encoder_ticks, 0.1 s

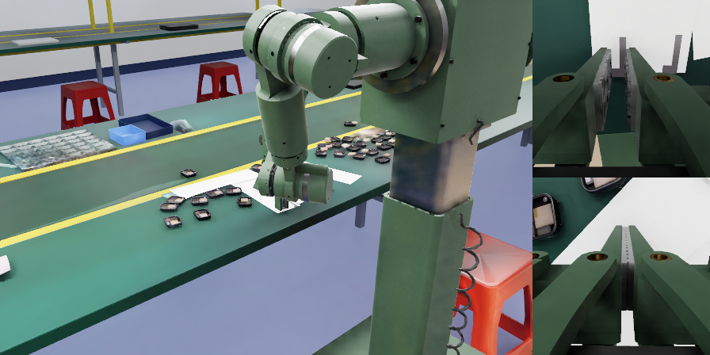R joints 152 -112 18 48 60 -65 -157, 450 107 20, 8 46 -88, 67 -69 -30, 0. L joints -102 -111 147 -102 1 127 -54, 322 138 22, 0 0 -100, -7 -100 0, 10. Camera -527 918 584, 70 -60 -39, -65 -76 0
3783,776,2252,2594,2731,1306,263,0,887,783,3724,883,2064,3489,1428,10

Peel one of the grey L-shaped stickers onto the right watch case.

3783,776,2252,2594,2731,1306,263,0,865,776,3706,881,2054,3507,1437,7
